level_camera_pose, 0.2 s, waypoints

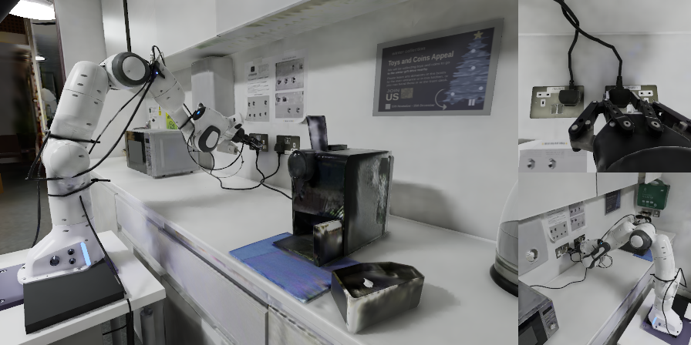R -12 130 1374, 68 44 59, -64 -2 76, 49. Camera 327, 0 19 98, 100 0 0
R497533593568544559436498576049

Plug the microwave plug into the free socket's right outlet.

R501533597568543559435498576009
